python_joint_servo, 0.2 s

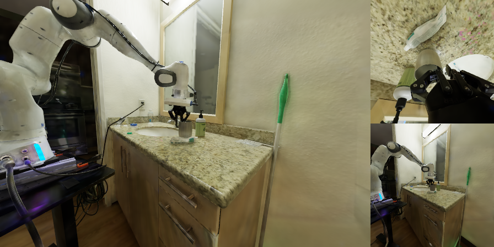R joints -45 28 -4 -101 22 130 -76, 481 -469 88, 23 14 -96, -23 97 8, 26. Camera -176 -797 202, 91 39 -14, 40 -92 3
arm.servo_j([-0.785, 0.483, -0.070, -1.764, 0.387, 2.264, -1.330])
arm.gripper.move(0.026)

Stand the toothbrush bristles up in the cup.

arm.servo_j([-0.786, 0.477, -0.069, -1.761, 0.385, 2.259, -1.328])
arm.gripper.move(0.027)
